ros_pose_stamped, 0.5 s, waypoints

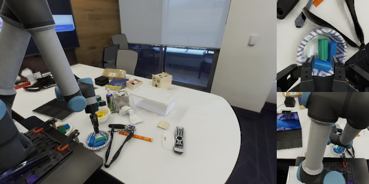R 348 -85 82, -23 -31 -92, -47 -80 39, 37. Camera -52 -639 641, 75 48 -45, 52 -85 -4
pose: {position: {x: 0.3479, y: -0.0855, z: 0.0824}, orientation: {x: 0.945, y: -0.260, z: -0.070, w: 0.185}}
gripper: {position: 0.0370}

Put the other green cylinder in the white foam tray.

pose: {position: {x: 0.3380, y: -0.0996, z: 0.0408}, orientation: {x: 0.945, y: -0.261, z: -0.070, w: 0.184}}
